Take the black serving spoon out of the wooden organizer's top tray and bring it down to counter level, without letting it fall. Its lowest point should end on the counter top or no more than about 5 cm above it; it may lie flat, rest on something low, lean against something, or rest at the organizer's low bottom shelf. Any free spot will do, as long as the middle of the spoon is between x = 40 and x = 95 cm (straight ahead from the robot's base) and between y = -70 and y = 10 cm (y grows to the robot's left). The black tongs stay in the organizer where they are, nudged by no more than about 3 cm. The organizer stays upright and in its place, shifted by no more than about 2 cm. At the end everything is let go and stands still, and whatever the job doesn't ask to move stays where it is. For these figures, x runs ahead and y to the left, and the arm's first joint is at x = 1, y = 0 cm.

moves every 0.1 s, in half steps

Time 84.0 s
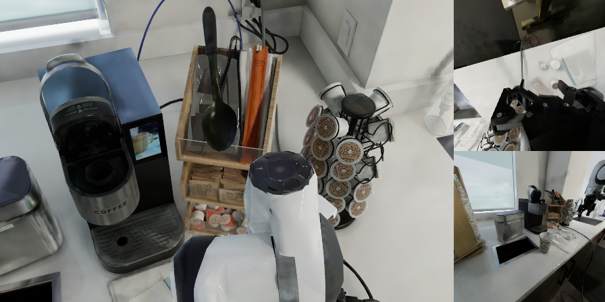C550 R524686328509599505400509501088e515585211

R492484515504500499460
R485468532506498500460
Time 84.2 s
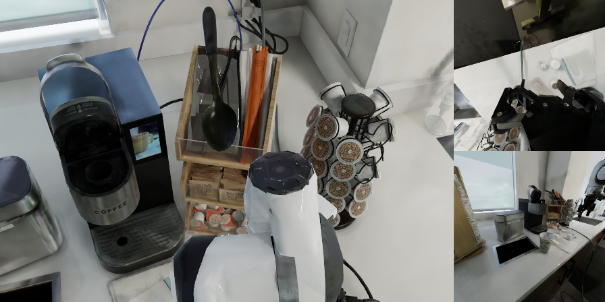C550 R524686329510599505400509501080e515585211

R474444555513498500460
R465424572516496499469
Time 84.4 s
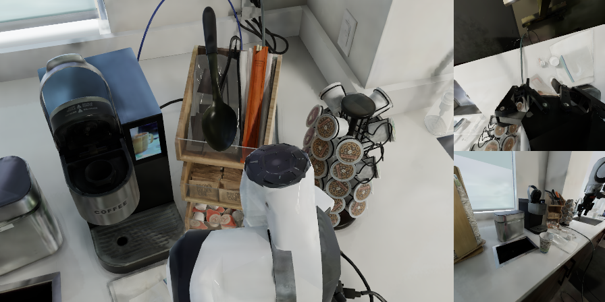C550 R523682332510599508400510500059e515585211

R455410590521496500480
R453404601525496500491
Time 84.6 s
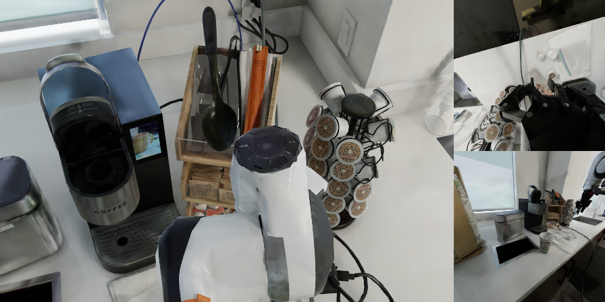C550 R520675338510598514401510498043e515585211

R451402608527498500500
R450402613530498501500
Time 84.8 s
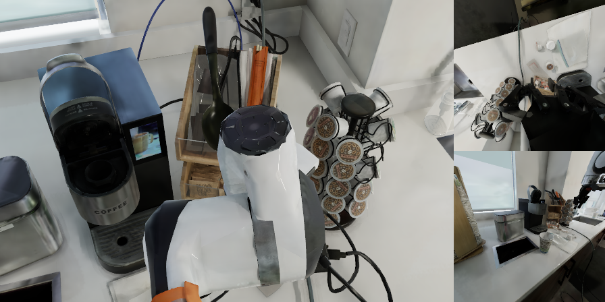C550 R516668345510597522401511498044e514585212

R451402617532496500500
R452402618534496500500
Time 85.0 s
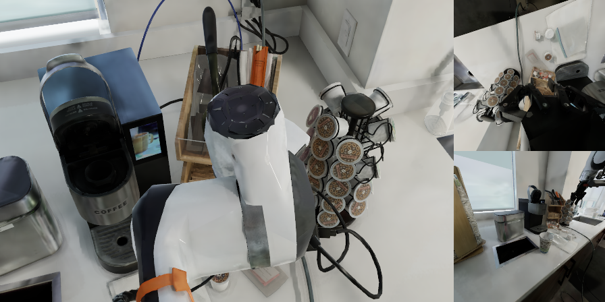C550 R512660352509595530401510497044e514585214

R455402620535496499500
R455402622535496497500
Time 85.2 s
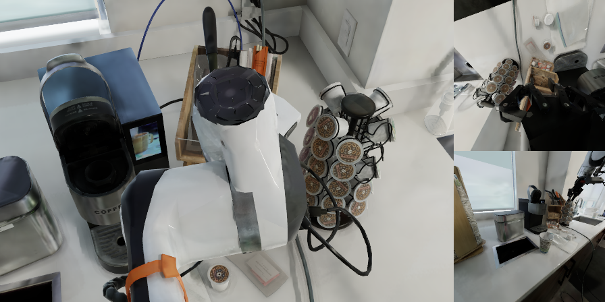C550 R509653360508592538401510496044e513585216

R458402623537494497500
R458402625537494497500
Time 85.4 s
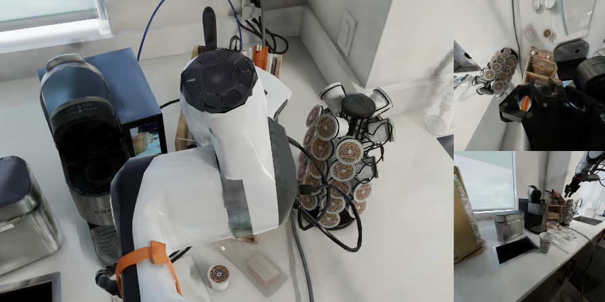C550 R506645368508588547401511495044e513585219

R461404626535496497500
R461404626532496496500
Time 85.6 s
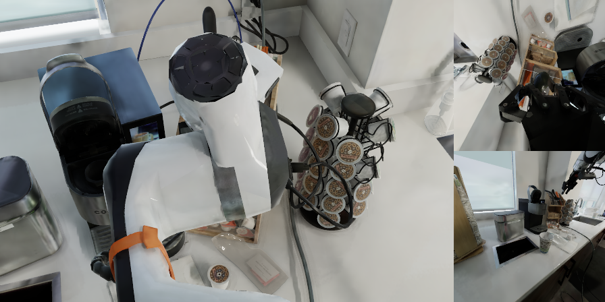C550 R503638376507583555401512494044e512586222

R462406630532496496500
R463406632530496497500
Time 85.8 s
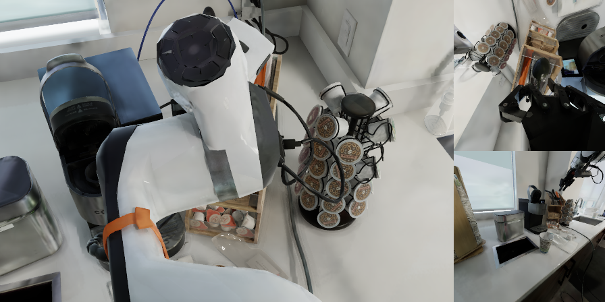C550 R500632384507579561401513494044e511586227

R466414629528496497500
R470420623525498498500
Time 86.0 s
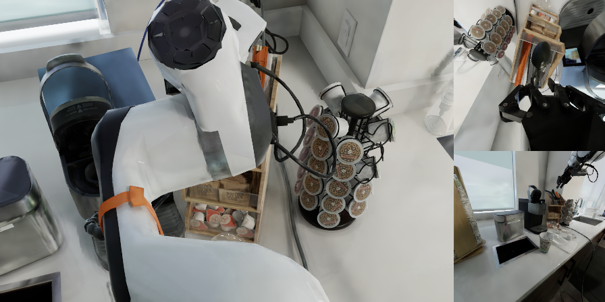C550 R497626392506575566401514493044e510588232

R474432609520498498500
R478440600516500499500
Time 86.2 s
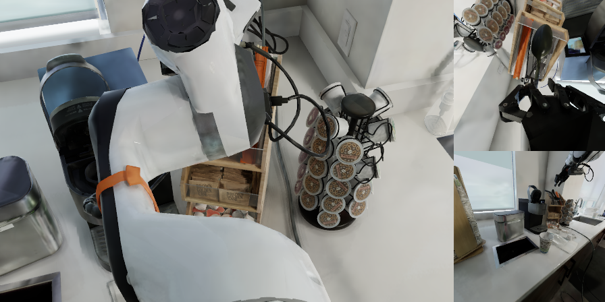C550 R496621399506572570401514493044e509589237

R482452581510500499500
R486460568508500498500
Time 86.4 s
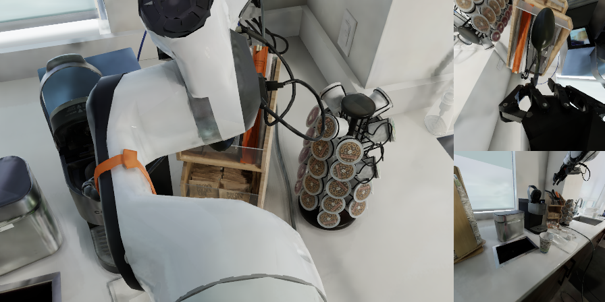C550 R494618404505569572401514494044e508591241

R491474545
R495484529
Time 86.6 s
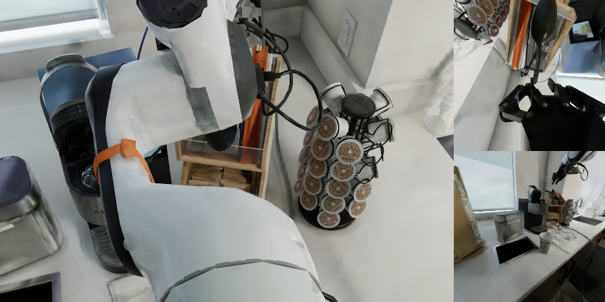C550 R494617407505568573401515494044e508592244

R497488516
R499490509
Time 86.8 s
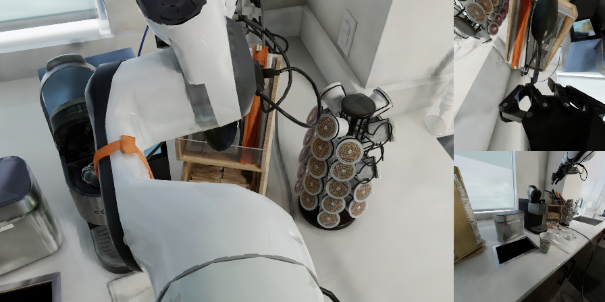C550 R494616408506568573401515494044e507593245

R499492504
R499494504
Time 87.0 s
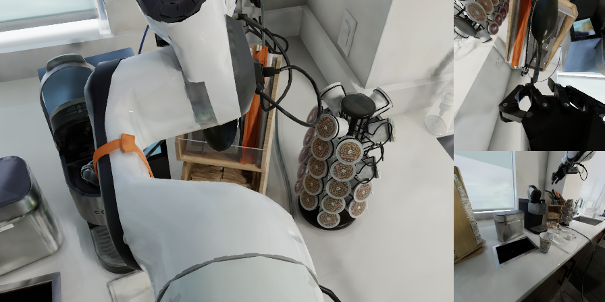C550 R494616408506568573401515494044e507593245

R499496504
R499498504
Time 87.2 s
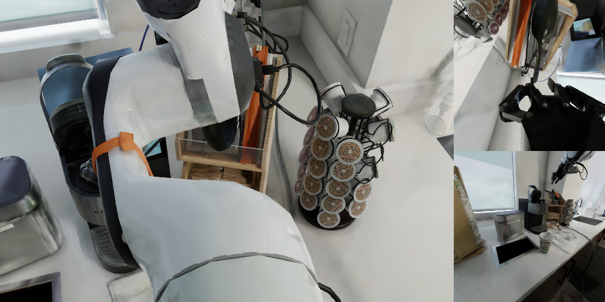C550 R494615408506569573401515494044e507593246

hold
hold
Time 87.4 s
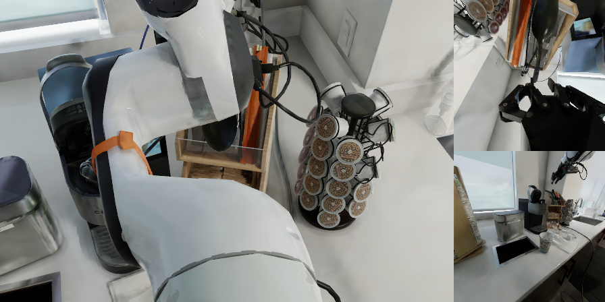C550 R494615408506569573401515494044e507593246

hold
hold
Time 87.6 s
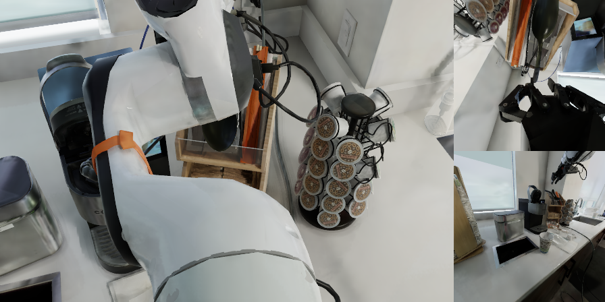C550 R494615409506569573401516494044e507593247

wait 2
R500506519
R501514542500502500500
R501524567
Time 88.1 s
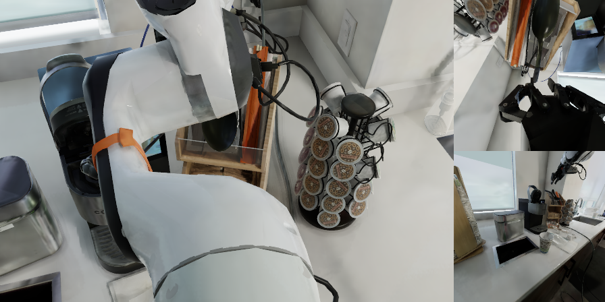C550 R493616410507569572401516494044e507594249

R502530585500504500500
R503536596
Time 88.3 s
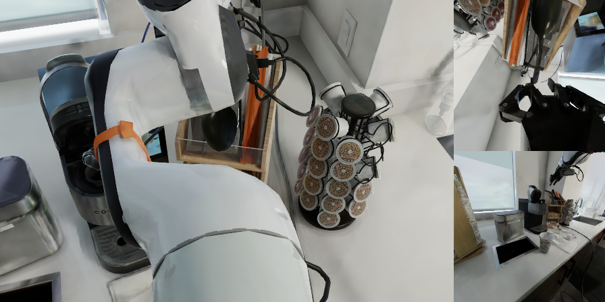C550 R493619415507569572401516494044e506597254

R507536599501506502500
R510538596
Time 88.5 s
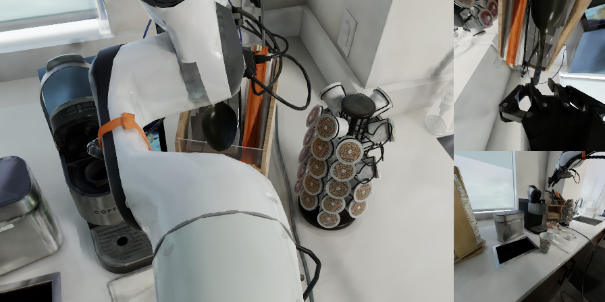C550 R493622421508570571402517495044e505602260

R511534587
R509528573
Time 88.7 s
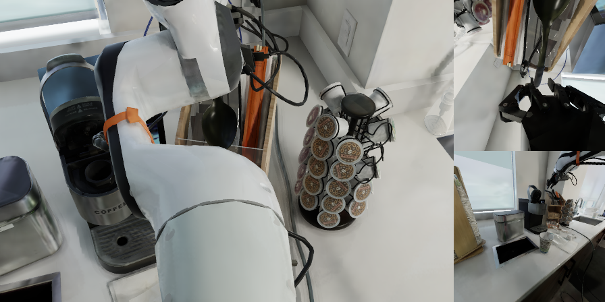C550 R494626427509570571402517496044e504607266

R506522559
R505518547
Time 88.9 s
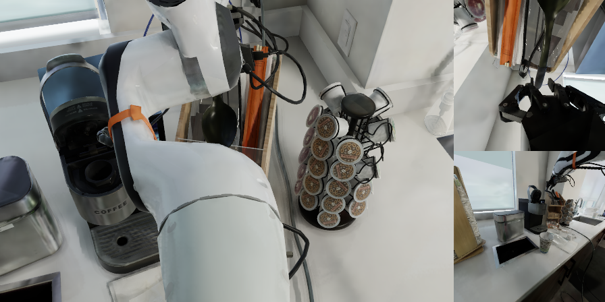C550 R494628431510569571402517497044e504611270

R504514539
R504512532
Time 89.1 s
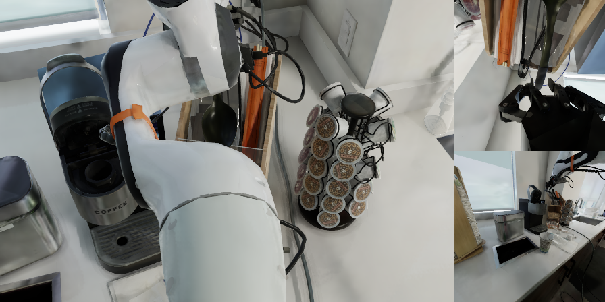C550 R494629433510569571402517497044e504613272

R505510528
R504510524
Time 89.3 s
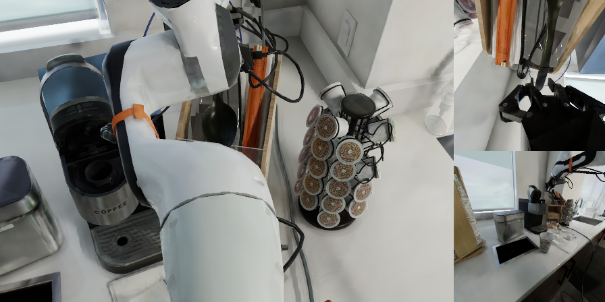C550 R494631435510569571401517498044e504616274

R503510522
R504510520
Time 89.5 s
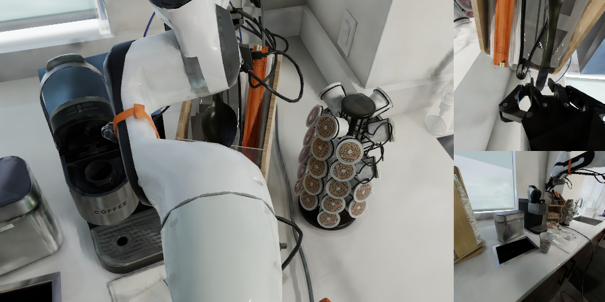C550 R494631436510569572401517498044e503617275

R504510518
R504506513
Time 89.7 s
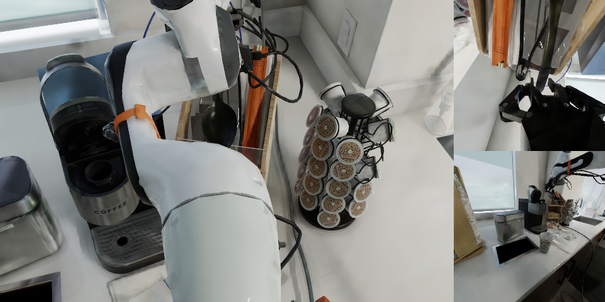C550 R494632437510569572401517498044e503619276

R503502510
R502498506
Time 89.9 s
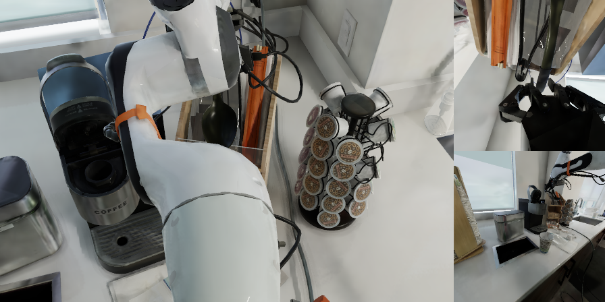C550 R495633437510569572401517498044e503620277

R501498504
hold
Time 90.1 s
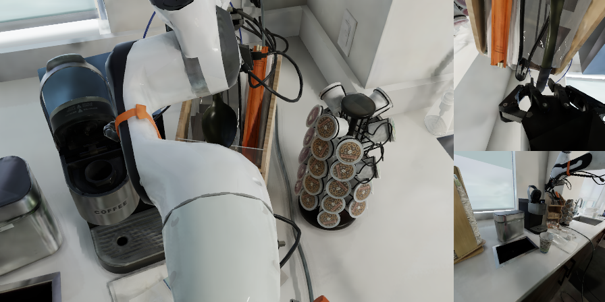C550 R494632437510569572401517498044e503620277

hold
hold
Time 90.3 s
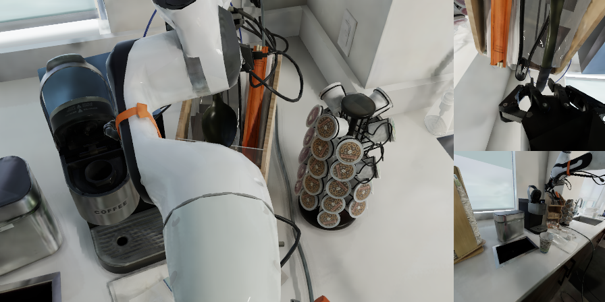C550 R494632437509569572401516497044e504620277

hold
hold
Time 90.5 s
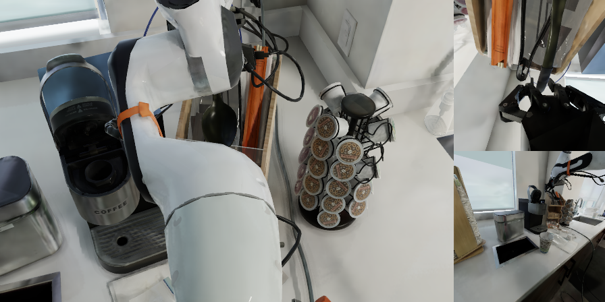C550 R495632438509569572401515497044e504620277

hold
hold
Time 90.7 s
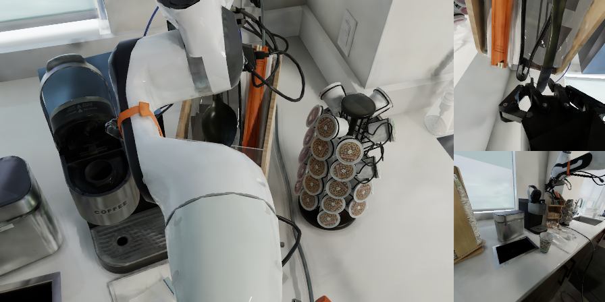C550 R495632438508569572401515497044e504620277

hold
R500498500500500500460
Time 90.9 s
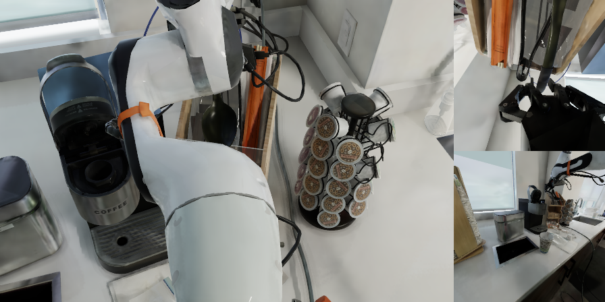C550 R495632438508569572401515497042e504620277

R500498500500500500460
R500498500500500500460
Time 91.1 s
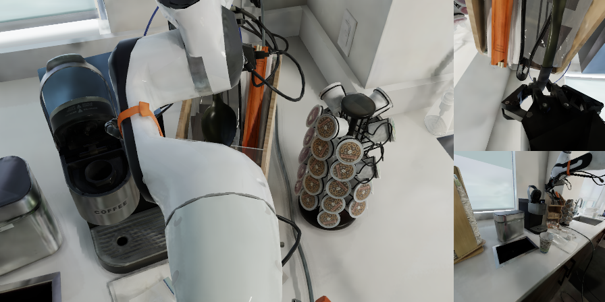C550 R495632438508569572401515497028e504620277

R500500500499500498470
R499500498499500498474
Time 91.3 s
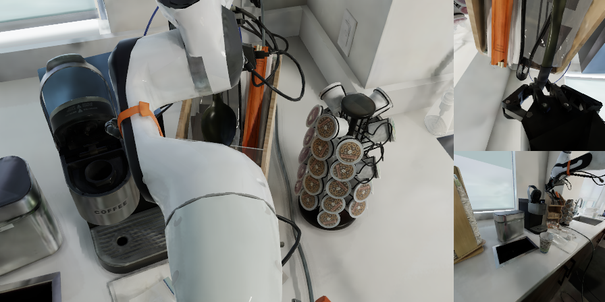C550 R495632438508569572401515497026e504620277

R499500498500500500474
R501492496500500500474
R499482492
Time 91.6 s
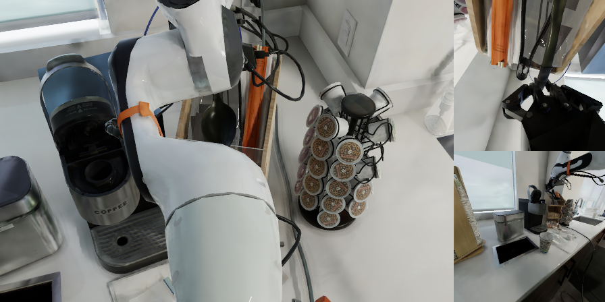C550 R495632438508569572401515497026e504620277

R500466481
R501454470
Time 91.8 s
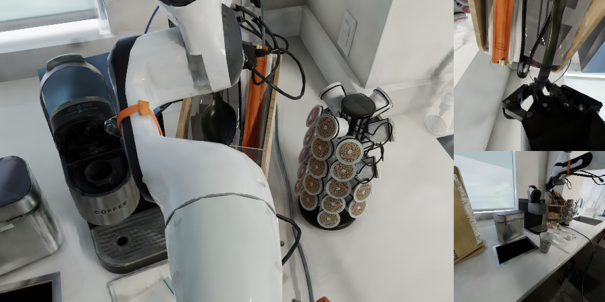C550 R495630438508569572401515497026e504620277

R500442454
R501434439
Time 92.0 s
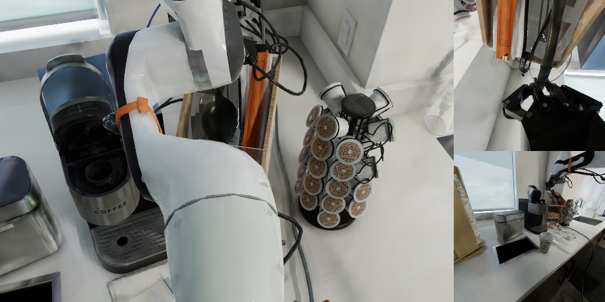C550 R495626436508568573401515497026e504618276

R500442429
R499452425
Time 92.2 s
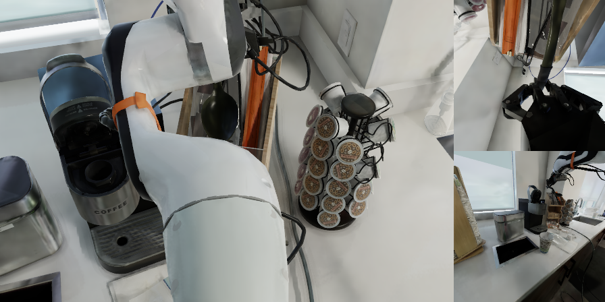C550 R495621433508567574401515497026e504615273

R498470429493500498490
R499482437493500498490
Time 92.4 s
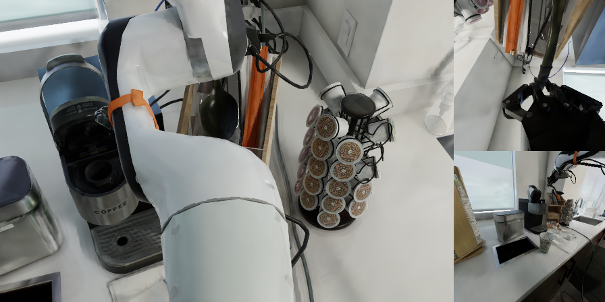C550 R495618430508568573401515497026e504611270

R499494450495502497490
R500502462
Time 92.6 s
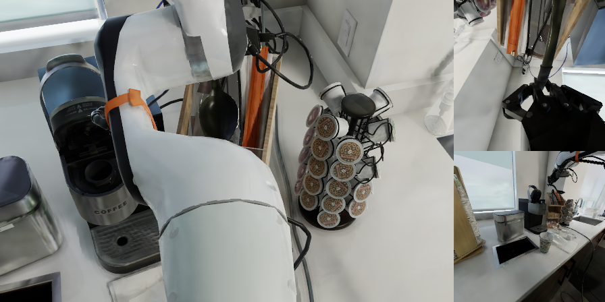C550 R495617428508568573401515496026e505609268

R503506470
R505504475
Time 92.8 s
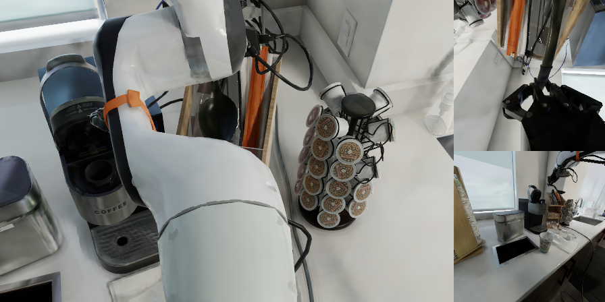C550 R495617427508569572401515496026e505608267

R505502477
R505502482
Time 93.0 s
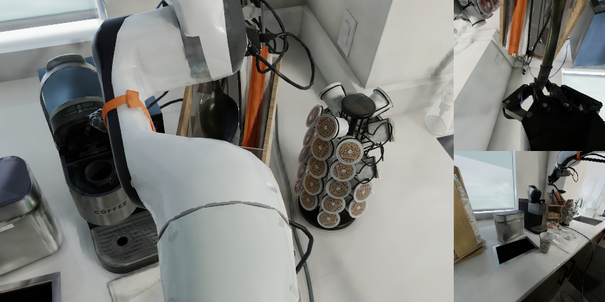C550 R495615426508568572401516496026e505607266

R502510487
R502520493
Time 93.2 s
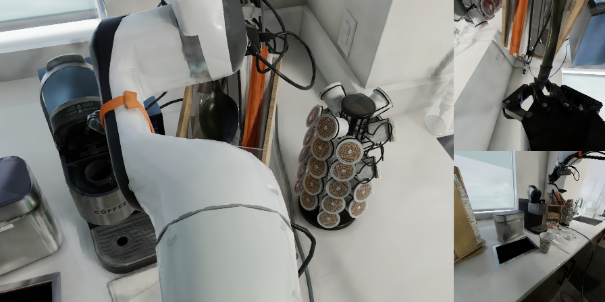C550 R495615424509568572401516497026e505606264

R503524501
R502520506
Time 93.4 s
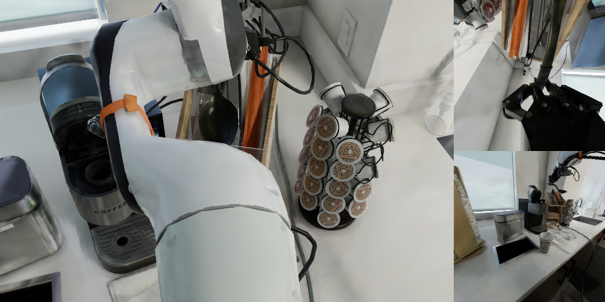C550 R495617424509569572401516497026e505605264

R502510506
R499500504
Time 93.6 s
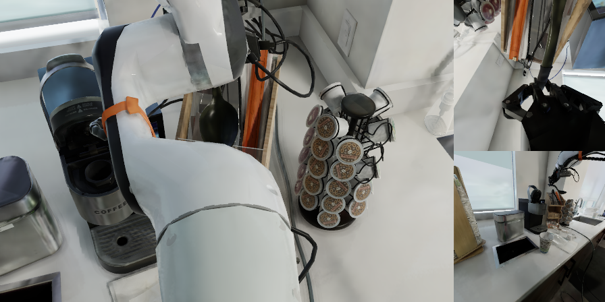C550 R495618424509569572401516497026e505605264

R497496505
R497494505
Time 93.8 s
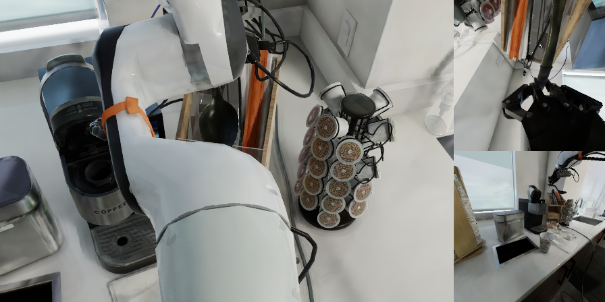C550 R495618424509569572401516497026e505605264

R499496504
R499496504
R499496504
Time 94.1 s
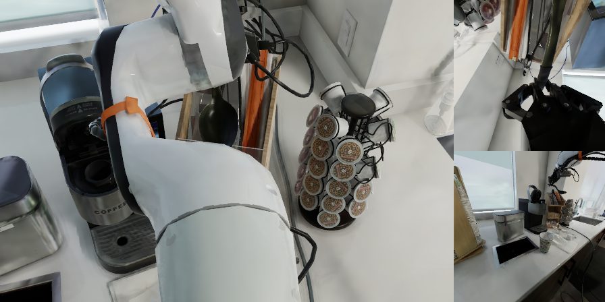C550 R495618424509569572401516497026e505605264

R499496504
R499498504
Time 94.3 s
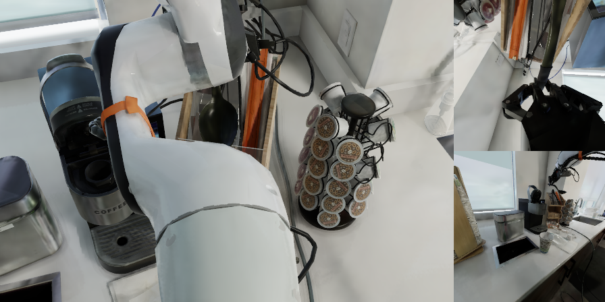C550 R495617424509569572401516497026e505605264

hold
R501504504
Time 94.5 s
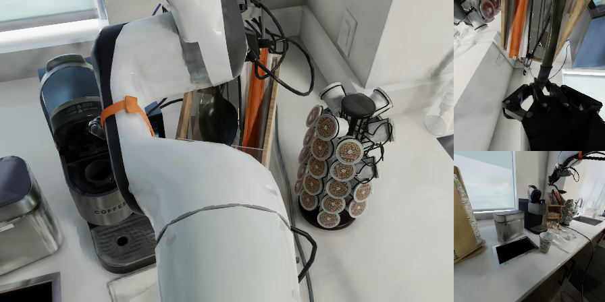C550 R495617424509569572401516497026e505605264

R501504504
R501504504
hold
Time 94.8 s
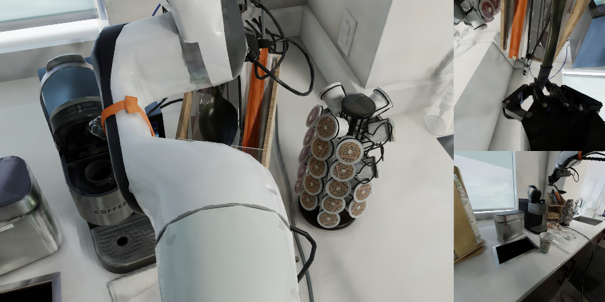C550 R495617425509569572401516497026e505605264

hold
hold
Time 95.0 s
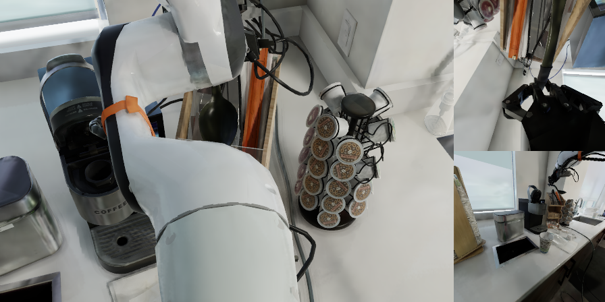C550 R495617425509569572401516498026e505606264

hold
hold
